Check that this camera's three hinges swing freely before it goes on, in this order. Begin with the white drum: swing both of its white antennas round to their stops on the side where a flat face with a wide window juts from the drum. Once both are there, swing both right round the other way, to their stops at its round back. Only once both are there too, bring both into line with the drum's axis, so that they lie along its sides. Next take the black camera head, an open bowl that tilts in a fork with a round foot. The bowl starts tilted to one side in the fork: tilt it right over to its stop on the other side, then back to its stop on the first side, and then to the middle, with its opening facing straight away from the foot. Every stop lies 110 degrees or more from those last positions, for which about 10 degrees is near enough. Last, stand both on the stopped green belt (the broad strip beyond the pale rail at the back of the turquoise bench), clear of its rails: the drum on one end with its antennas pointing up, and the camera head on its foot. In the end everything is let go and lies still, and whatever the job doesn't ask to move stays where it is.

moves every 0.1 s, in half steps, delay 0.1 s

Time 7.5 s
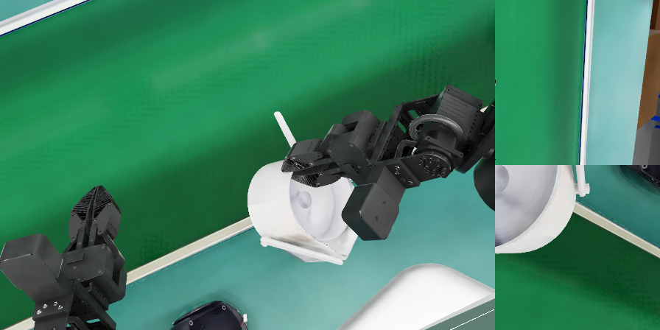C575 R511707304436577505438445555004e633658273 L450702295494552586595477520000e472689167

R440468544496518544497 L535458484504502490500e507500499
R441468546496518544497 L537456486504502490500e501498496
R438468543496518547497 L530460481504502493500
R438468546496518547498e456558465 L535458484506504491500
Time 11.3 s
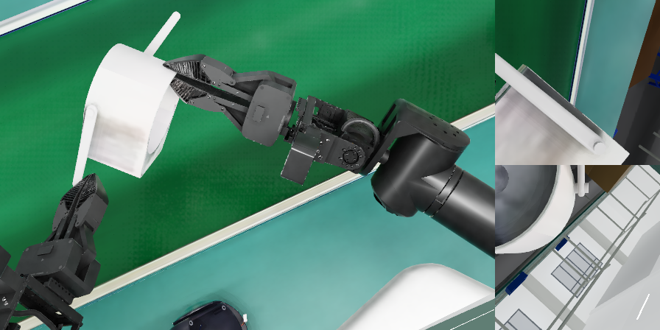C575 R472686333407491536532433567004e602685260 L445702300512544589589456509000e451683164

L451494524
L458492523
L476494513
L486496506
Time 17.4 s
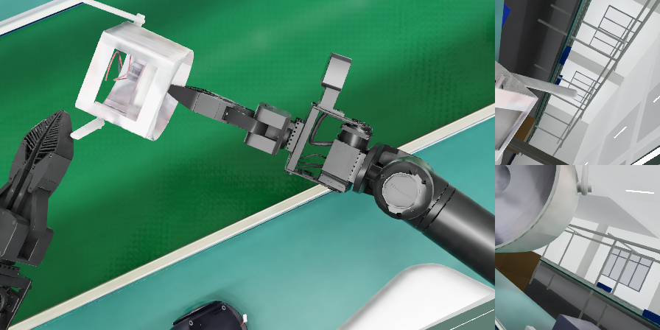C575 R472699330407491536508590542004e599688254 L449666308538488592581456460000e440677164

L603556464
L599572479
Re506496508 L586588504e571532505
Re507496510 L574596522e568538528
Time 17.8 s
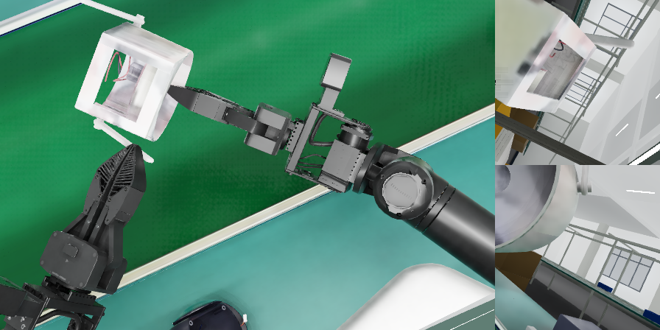C575 R472699330407491536508590542004e599688254 L468678302539488591581457460000e452680158

L548598542
L531600554
L500598562
L479596567
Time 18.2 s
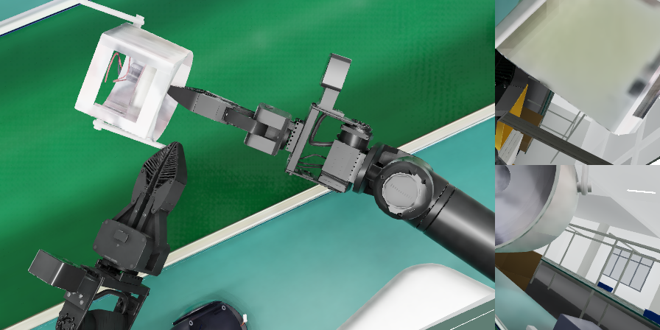C575 R472699330407491536508590542004e600687255 L476698310539488591580456460000e461687167

L450580571
L435568571
L413540569e455494596
L400522564e446484592
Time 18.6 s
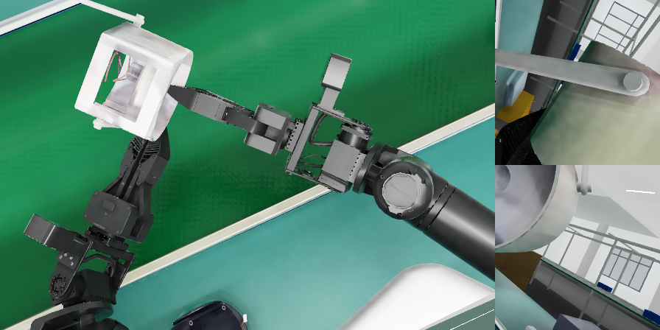C575 R472699330407491536508590542004e600687255 L465713324539488591579455460000e460690186

L397496553
L398476543
L414464527
L434462516
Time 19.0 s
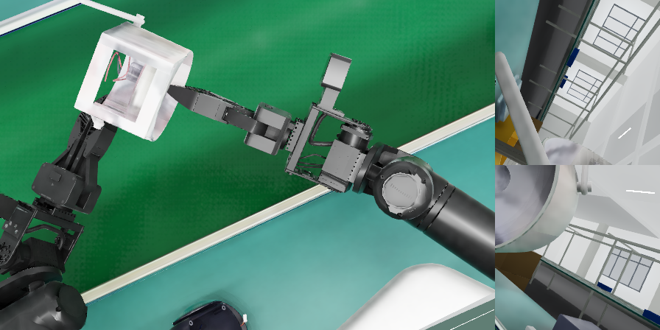C575 R472699330407491536508590542004e600687256 L446712333539488591580455460000e450686199

L455468506
L463470503
L480480503
L492488503
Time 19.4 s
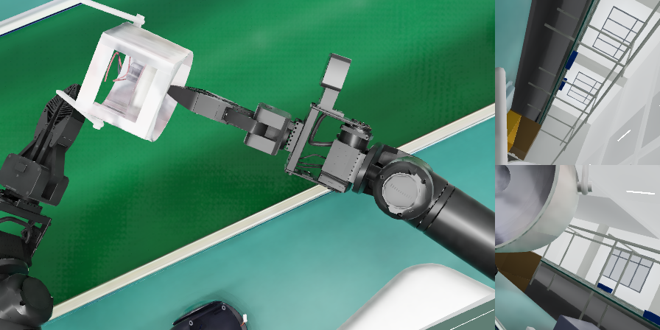C575 R472698330407491536508590542004e600687256 L438707334539488591580455460000e445684200

L493506473
L490520442
R503500511524504490497 L487516442490496501500
R506496520549506481497 L490498459482492504500
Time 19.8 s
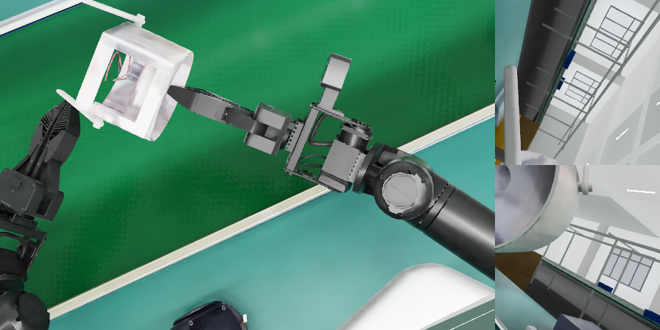C575 R472699331407492536510589545004e600687256 L436708328538489592580454461000e444684195

R506490523558504478497 L487476465483492506500
R504488521558504478498 L486478463482494504500
R503484517558504478497 L481478462482494504500
R502482513558504478497 L480474463483492506500
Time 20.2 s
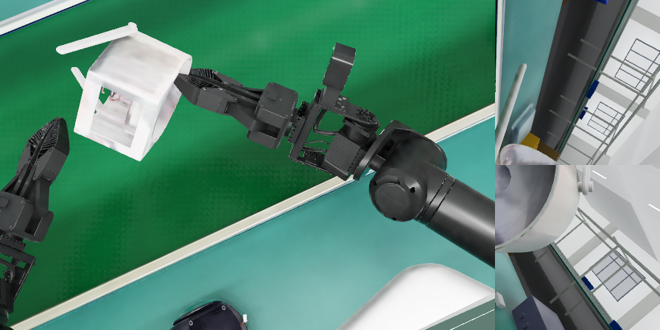C575 R473698335407492537525560576004e601686260 L432706320533503594583452473000e440682180

R501480510558506478497 L480476463483492506500
R500478508558506478498 L480476463483492506500
R499478501558504478497 L479476465480490506500
R499474501558504478497e503496506 L481476465482492504500
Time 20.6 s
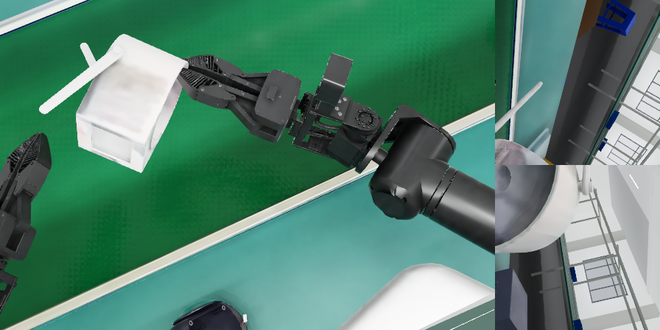C575 R474694337407492537535517592004e603684263 L428701313526518595586452486000e436677171

R497474497558504478498e503498503 L486474469483492506500
R497470497556506480497 L487476470480492506500
R496472490556506480497 L494474475482492504500
R493470484559504480497 L494474477483492506500e491490492
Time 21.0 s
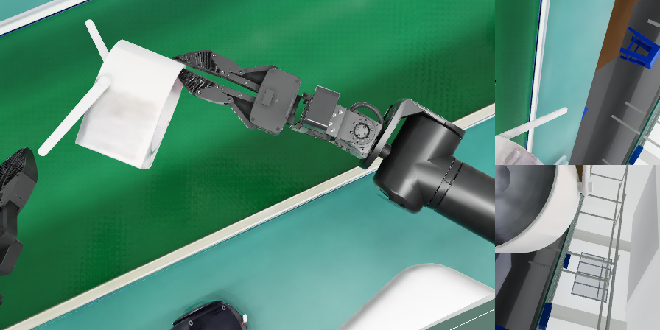C575 R474690337407492537537470588004e604682265 L425697307519532593588453499000e432672165

R490474479559504480497 L506476480483492506500
R490476479556504480497 L508474486483490506500
R491482483531502488497 L523500517492496503500
R496488493508500500497 L527526546
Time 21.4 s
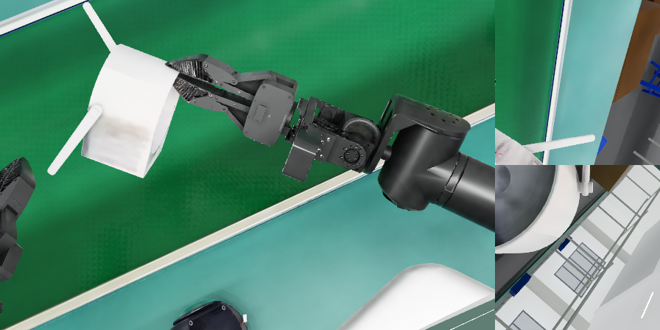C575 R472686333407492537532434567004e607680268 L426694304511544589589457510000e431671165

R499494499 L558546507
L582544460
R497494500 L606532444
R497492500 L614518450
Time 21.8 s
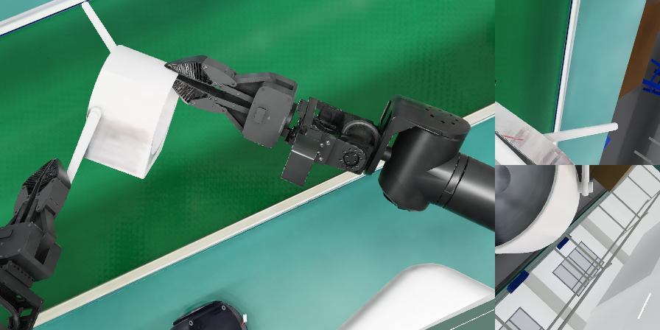C575 R472686333407492537532432566004e607680268 L437701303511544589590457510000e436674163

R497492500 L621492471
R499494499 L624478485
L619458513
L612448535e543550568
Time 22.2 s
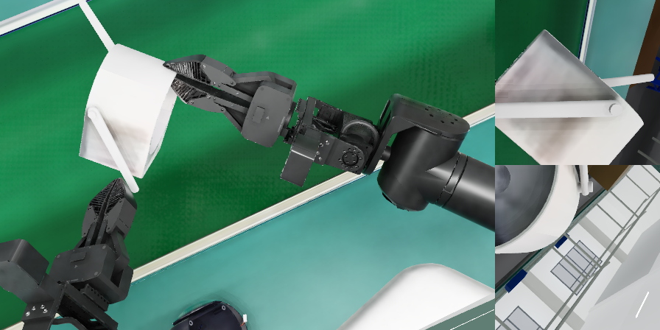C575 R472685333407491536533432566004e607680268 L459699298510545589590458512000e446678159

L592432563e536554606
L576424580
L542416589
L522410592
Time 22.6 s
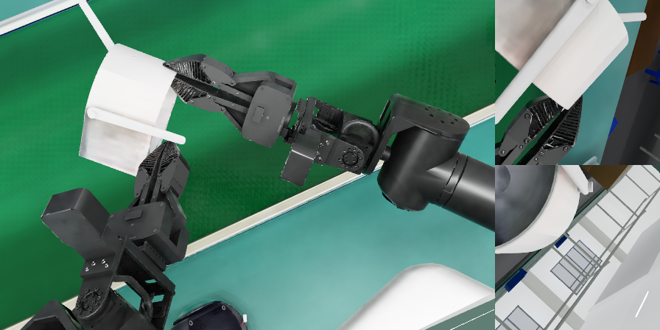C575 R472685333407491536533432566004e607680268 L475687310511546588589457511000e452686179

L487412593
L468418592
L438434582
L421444574e435448571
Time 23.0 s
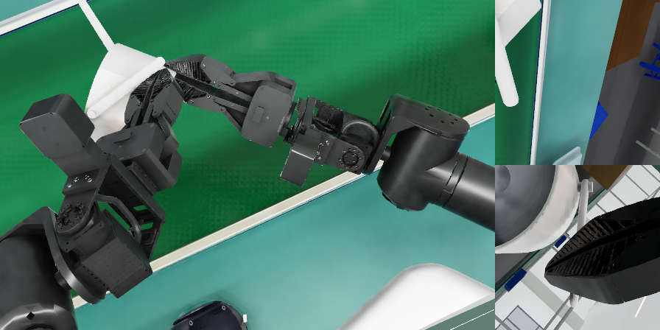C575 R472685333407491536533432566004e607680268 L472672327512545589589456510000e448684205

L417464553e438454540
L424482534
L442494519
L451498513
